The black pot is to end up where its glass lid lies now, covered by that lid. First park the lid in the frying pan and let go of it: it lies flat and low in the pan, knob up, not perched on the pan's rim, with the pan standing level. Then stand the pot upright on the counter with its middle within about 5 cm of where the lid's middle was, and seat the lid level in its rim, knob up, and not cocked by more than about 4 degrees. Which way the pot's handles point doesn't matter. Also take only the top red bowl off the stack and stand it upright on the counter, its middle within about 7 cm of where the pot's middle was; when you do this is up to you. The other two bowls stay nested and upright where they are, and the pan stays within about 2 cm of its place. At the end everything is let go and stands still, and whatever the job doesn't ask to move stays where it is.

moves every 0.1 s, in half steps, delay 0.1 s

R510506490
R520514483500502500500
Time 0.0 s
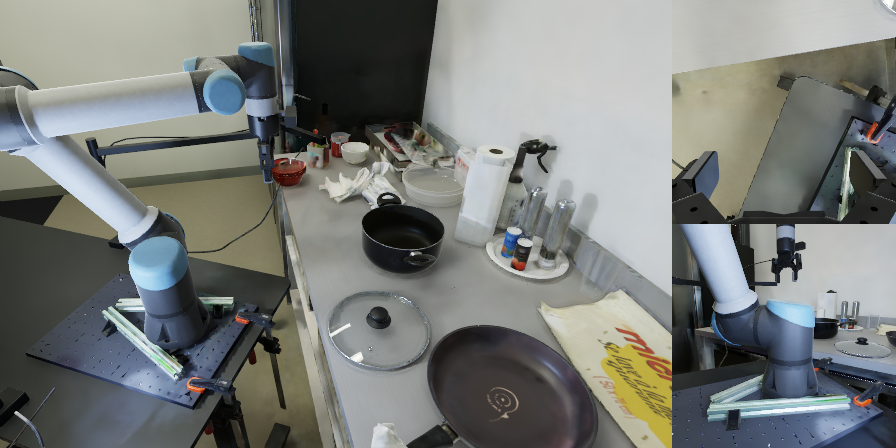C533 R456611482500600499509499400085

R549532456500506500500
R574550432500510500500
R605572404500514500500
R627588384501518501500
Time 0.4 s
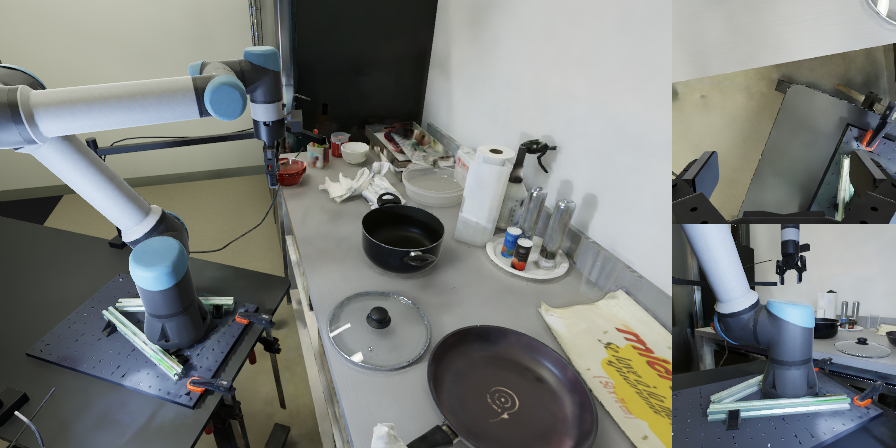C533 R463615476501600499506499400085

R643600368501518501500
R650606359501520501500
R654610354501520501500
R657610351500520503500
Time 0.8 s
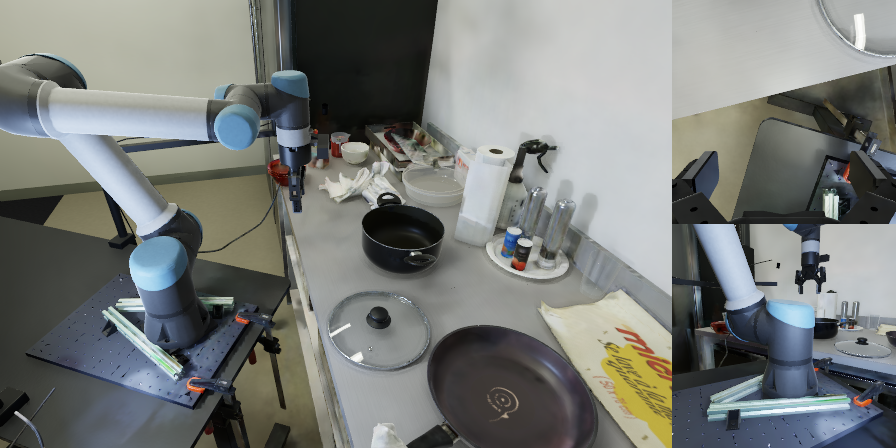C533 R481626461501600500498500400085

R657612351500522503500
R657612351500522503500
R656612350501522501500
R658612350501520501500
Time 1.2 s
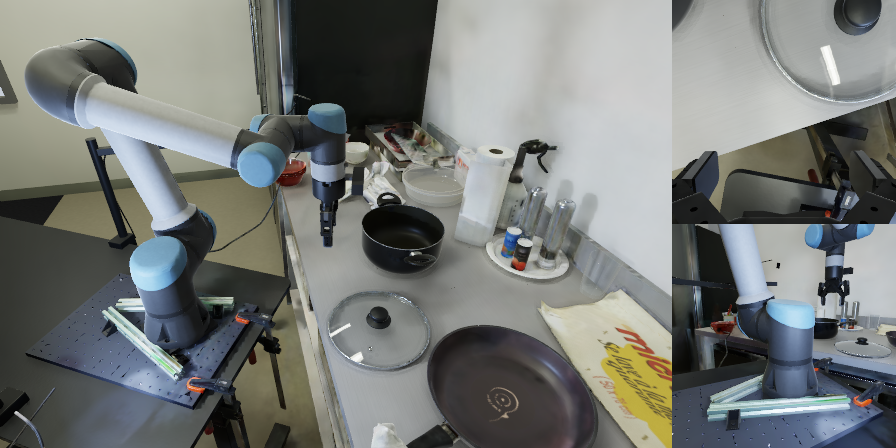C533 R500639443500600500489500401085

R650604359501520501500
R640598368501518501500
R612580394500514500500
R586562417500512500500
